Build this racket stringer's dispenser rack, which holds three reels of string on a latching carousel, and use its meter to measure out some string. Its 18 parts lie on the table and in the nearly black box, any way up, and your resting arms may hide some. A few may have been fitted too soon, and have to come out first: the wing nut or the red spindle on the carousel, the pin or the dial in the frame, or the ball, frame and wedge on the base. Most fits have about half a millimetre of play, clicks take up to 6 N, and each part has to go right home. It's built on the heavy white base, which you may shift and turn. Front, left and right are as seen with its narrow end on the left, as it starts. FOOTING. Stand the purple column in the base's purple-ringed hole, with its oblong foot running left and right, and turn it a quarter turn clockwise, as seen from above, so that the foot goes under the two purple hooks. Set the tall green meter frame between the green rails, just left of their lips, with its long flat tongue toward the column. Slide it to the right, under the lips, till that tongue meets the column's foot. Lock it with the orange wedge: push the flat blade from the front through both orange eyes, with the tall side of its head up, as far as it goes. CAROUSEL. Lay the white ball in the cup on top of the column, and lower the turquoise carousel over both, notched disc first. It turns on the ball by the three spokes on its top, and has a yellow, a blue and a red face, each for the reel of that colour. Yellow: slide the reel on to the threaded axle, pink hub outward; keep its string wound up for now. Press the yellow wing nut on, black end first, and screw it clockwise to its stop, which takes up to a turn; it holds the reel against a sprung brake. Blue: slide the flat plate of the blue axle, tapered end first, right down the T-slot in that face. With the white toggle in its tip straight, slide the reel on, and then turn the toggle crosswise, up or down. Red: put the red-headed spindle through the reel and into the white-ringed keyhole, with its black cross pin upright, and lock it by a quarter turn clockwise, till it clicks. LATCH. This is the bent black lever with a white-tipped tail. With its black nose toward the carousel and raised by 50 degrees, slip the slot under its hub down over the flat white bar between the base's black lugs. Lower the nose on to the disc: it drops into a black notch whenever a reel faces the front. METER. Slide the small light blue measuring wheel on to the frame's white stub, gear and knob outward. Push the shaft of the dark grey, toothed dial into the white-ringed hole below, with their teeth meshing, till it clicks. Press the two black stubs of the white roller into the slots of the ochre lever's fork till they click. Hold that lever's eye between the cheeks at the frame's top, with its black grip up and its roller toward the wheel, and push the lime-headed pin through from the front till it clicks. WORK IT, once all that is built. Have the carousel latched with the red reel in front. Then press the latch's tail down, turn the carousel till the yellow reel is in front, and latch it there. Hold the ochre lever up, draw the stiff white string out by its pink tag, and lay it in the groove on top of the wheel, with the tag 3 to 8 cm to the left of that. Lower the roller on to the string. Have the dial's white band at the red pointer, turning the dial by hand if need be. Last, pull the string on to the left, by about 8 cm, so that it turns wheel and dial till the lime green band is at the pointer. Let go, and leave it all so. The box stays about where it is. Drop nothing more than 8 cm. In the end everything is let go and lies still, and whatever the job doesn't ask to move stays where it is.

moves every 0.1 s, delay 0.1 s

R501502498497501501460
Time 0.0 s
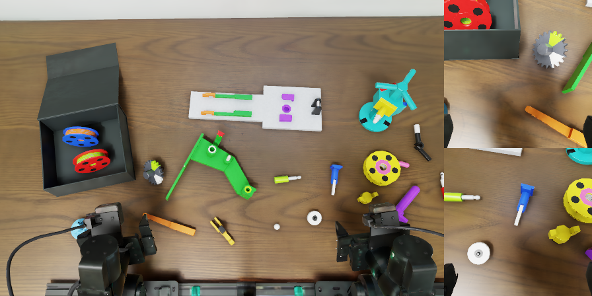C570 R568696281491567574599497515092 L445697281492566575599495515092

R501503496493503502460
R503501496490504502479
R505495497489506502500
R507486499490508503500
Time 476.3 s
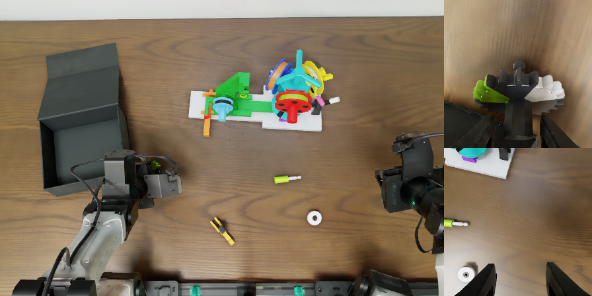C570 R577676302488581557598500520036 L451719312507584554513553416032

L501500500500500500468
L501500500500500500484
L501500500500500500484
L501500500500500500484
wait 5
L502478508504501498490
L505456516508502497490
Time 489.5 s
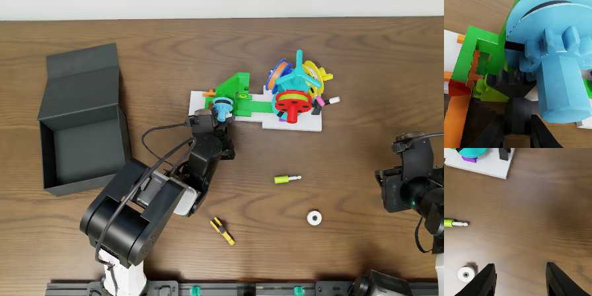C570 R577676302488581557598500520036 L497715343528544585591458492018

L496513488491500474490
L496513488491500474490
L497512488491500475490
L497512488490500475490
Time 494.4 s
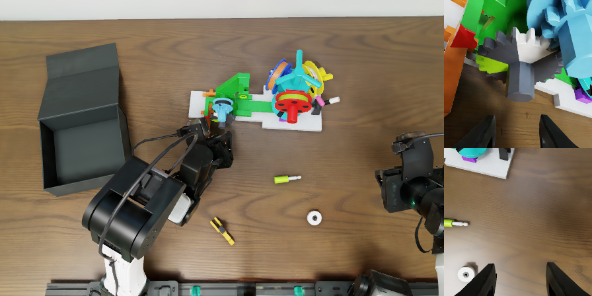C570 R577676302488581557598500520036 L498717337539543581579439494031

L502480511512498527500
L500482512511498527500
L497484512510498527500
L497484512510498528500
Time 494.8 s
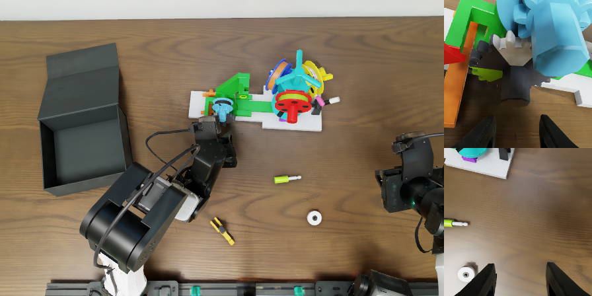C570 R577676302488581557598500520036 L498718338527550582593463492031

L497482511510498528500
L498483511509498528500
L498484509509498528500
L500484508509498528500
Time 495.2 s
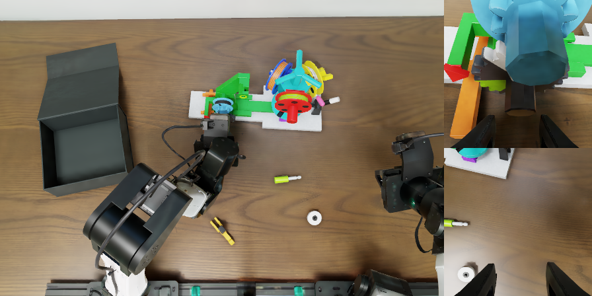C570 R577676302488581557598500520036 L496718340512553584599491491031

L500487506508499528500
L499490505506498527500
L499493504505498526500
L500492504506498524500
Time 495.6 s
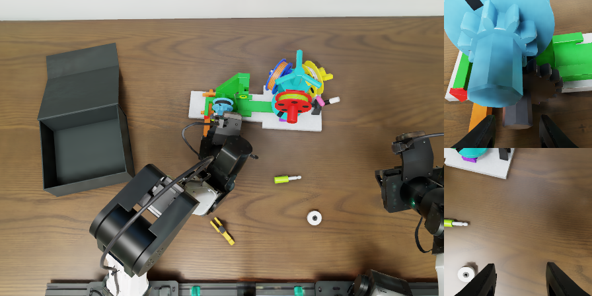C570 R577676302488581557598500520036 L496716342498551586598519491031

L501492503506499523500
L500493502505499522500
L500493502504499516500
L501492501503499510500
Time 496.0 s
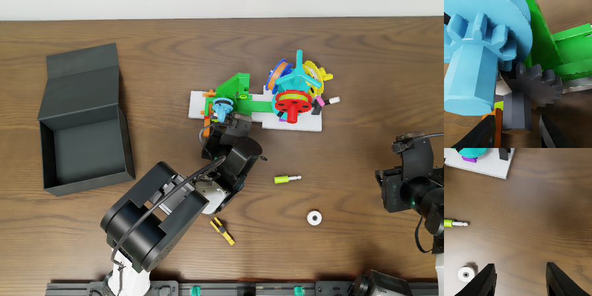C570 R577676302488581557598500520036 L496716343488547588592538492031

L502493501502499506500
L504493501502499504500
L505493501503500503500
L506493501503500503500
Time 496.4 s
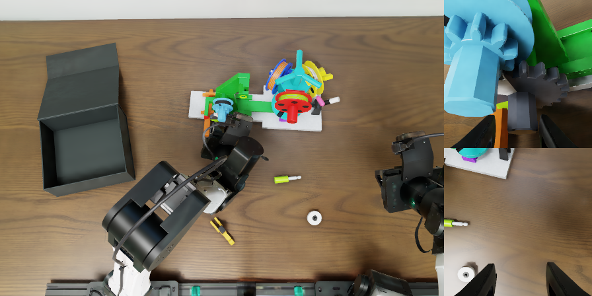C570 R577676302488581557598500520036 L495716343485546588590543493031

L504495500
L503496501
L501498501
hold
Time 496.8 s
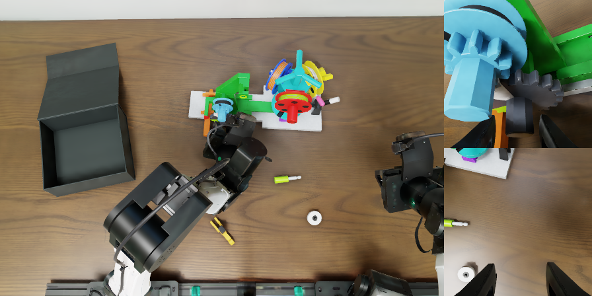C570 R577676302488581557598500520036 L496714343484544588589546493031

hold
hold
L501500500500500499469
L501500500500500499469
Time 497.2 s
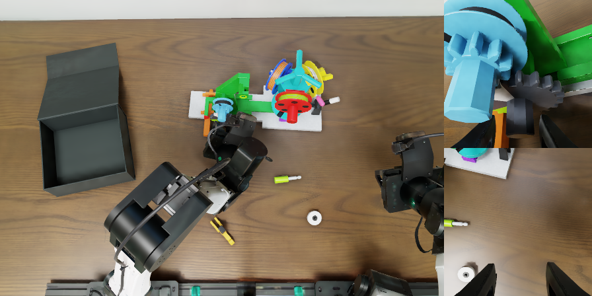C570 R577676302488581557598500520036 L496714343484543589588546494024

L500500500500500499484
L500500500500500499484
L500500500500500499484
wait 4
L499500501496501492490
L498501503493502485490
L500500502493503479490
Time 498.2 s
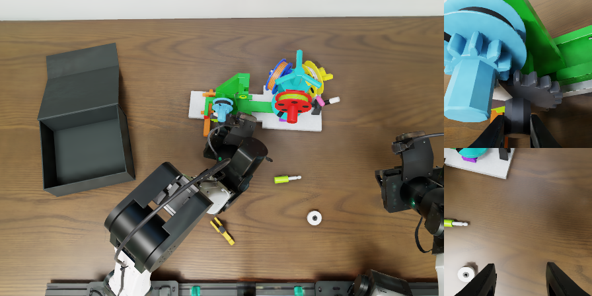C570 R577676302488581557598500520036 L496714343484544588590544494017

L500500501494503475490
L500501501495503473490
L500502500495503472490
L500502500495503472490
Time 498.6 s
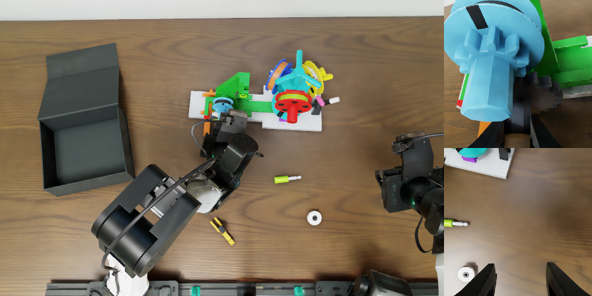C570 R577676302488581557598500520036 L496714343495549587597524492017

L500502500495504472490
L500502500495504472490
L500502500495504473490
L501502501495504473490
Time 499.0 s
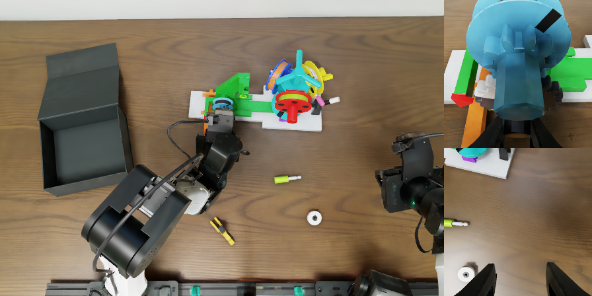C570 R577676302488581557598500520036 L496714343510550586599497490017

L501501501495504473490
L501501501495504473490
L501502501496504474490
L501502501496504475490
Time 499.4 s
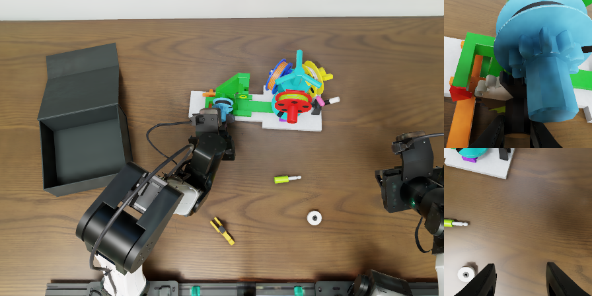C570 R577676302488581557598500520036 L496714343524547585595470490017

L502502501496504475490
L502502501496504475490
L502502501496504475490
L502501501496504476490
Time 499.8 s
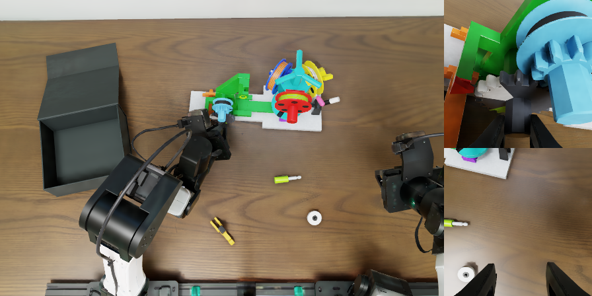C570 R577676302488581557598500520036 L496714343536540584583445490017

L502501501496504476490
L502501501497504484490
L502501501498504492490
L501501501499503497490
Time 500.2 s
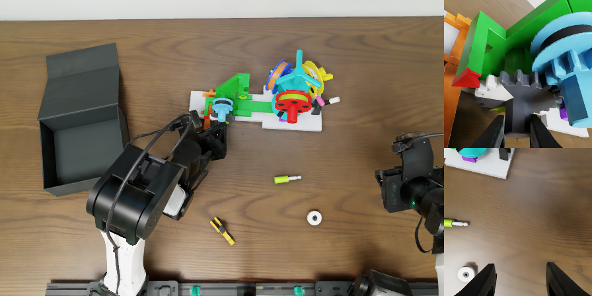C570 R577676302488581557598500520036 L497714343545533583569428491017

L501501501500503499490
L501502501500503500490
L501502501500503501490
L501502501500503501490
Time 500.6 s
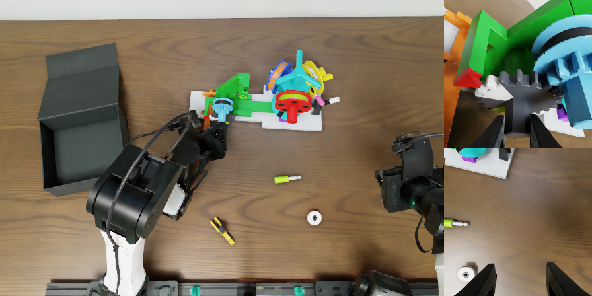C570 R577676302488581557598500520036 L497714343546532583567426492017

L501501501501503501490
L497505498499501501490
L494508496497499501490
L491510494496498501490
L491510494497498501490
L491510494497498502514
L491510493497499502514
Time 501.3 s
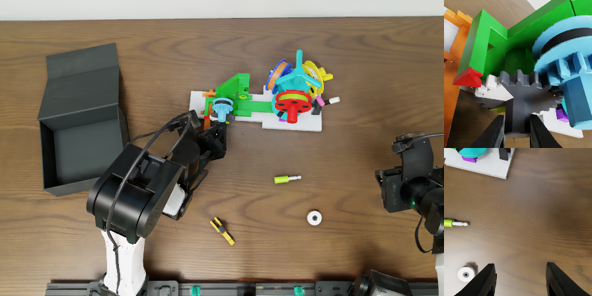C570 R577676302488581557598500520036 L497714343546532583566425492018

L492510493497499502512
L492509494497499502500
L492509495497499502500
L493507496498499502500
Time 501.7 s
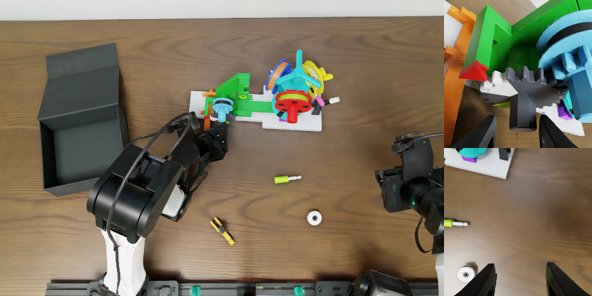C570 R577676302488581557598500520036 L496715342546533582566426493030

L500500501500501501500
L506495504502502500500
L506495504502502500500
L505495504502502500500
L505495505503502500500
L505495505
L505495505
L505495504
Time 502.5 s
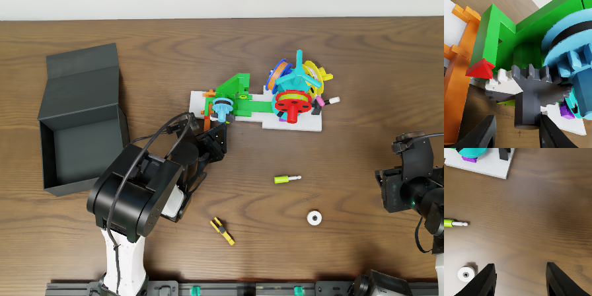C570 R577676302488581557598500520036 L496715341546533583567426493030

L504495504
L503496502
L502498501
hold
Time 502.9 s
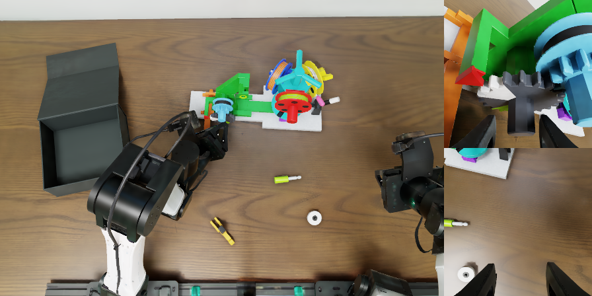C570 R577676302488581557598500520036 L497714342547532583567426491030

hold
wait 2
L492501488498500500500
L483502476
L481504473496500500500
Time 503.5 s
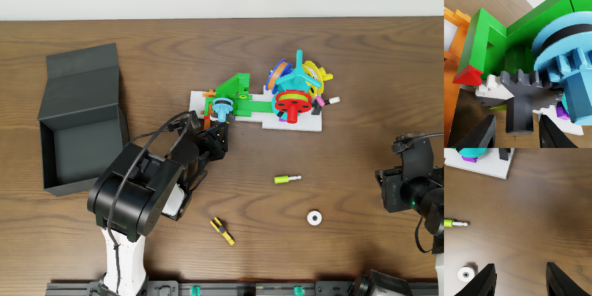C570 R577676302488581557598500520036 L496715341547532582566426491030

L490498467496503505500
L500493461496506510500
L504488470499506508500
L515480480503509510500
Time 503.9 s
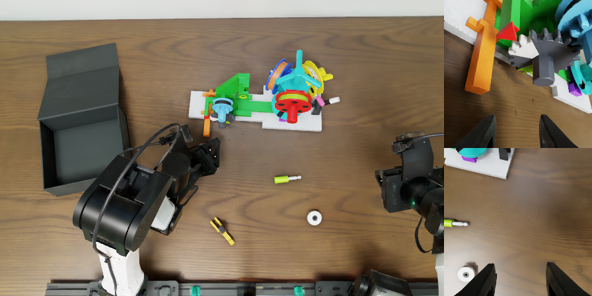C570 R577676302488581557598500520036 L492716332547540579570429494030

L522480485503511513500
L526477479504514515500
L524474478506515516500
L518480472505515517516
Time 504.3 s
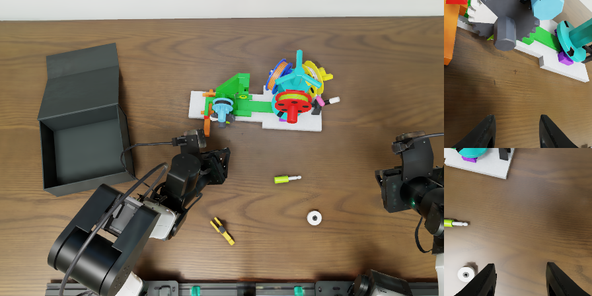C570 R577676302488581557598500520036 L498714325551548571577437488030

L514482470505515518516
L511481468505515517508
L508480468506516517500
L504480467507516516500
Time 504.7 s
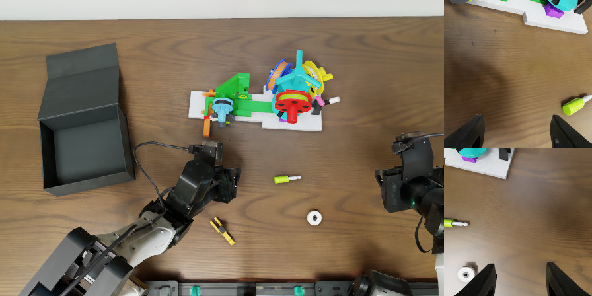C570 R577676302488581557598500520036 L502711311552563558585455473046

L502482467507517516500
L498483466506517516500
L495484465506517516500
L491483465507518515500
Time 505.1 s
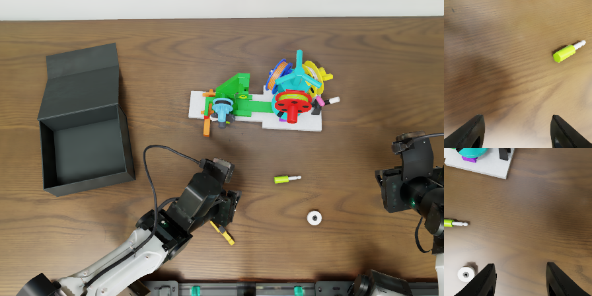C570 R577676302488581557598500520036 L502709298550573547585470456046

L489484466507518514500
L493487480507512509500
L491488481507513508500
L485492475505514511500
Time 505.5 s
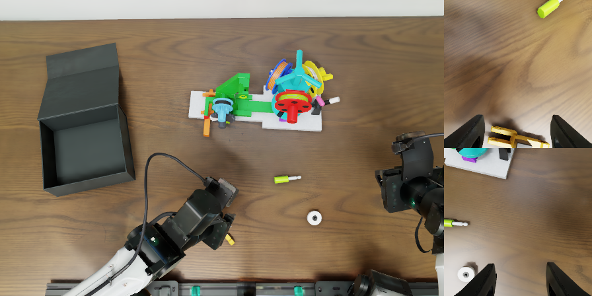C570 R577676302488581557598500520036 L498706286547579539579483441046

L488491479505512509500
L490492483506511507500
L488495484505511508500
L486498483504511508500
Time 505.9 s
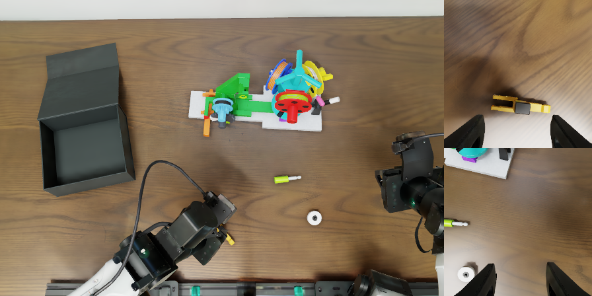C570 R577676302488581557598500520036 L494706278543584534572491431046

L490497488504508506500
L497502495504506504500
L500505499503503503500
L501509501502502502500
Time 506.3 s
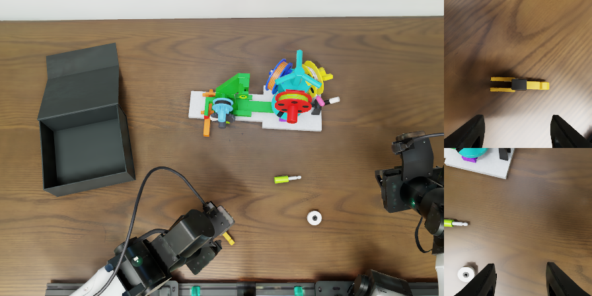C570 R577676302488581557598500520036 L491706274542585532566496425046

L500511501502501502500
L498514499501501503500
L496517497500501504500
L496517497500501504500
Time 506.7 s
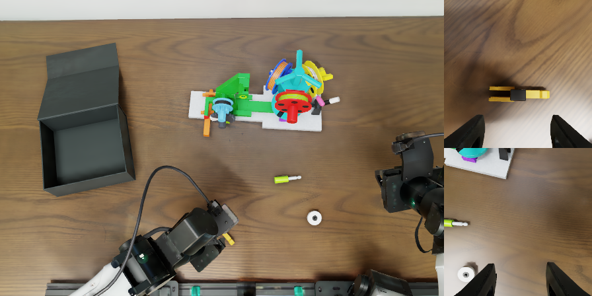C570 R577676302488581557598500520036 L493707276542585532565497424046

L495514497500501504500
L494512496500501503500
L495509496
L495508496
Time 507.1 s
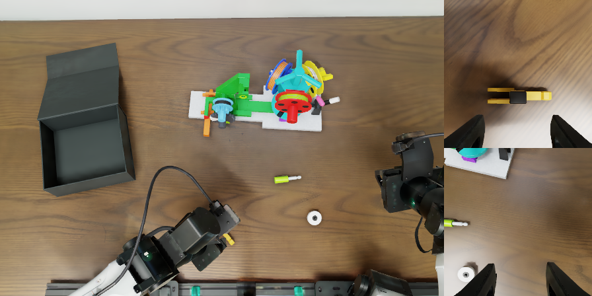C570 R577676302488581557598500520036 L494709276542585532564497423046

L495507496
L495507496
L496505497
L497502499
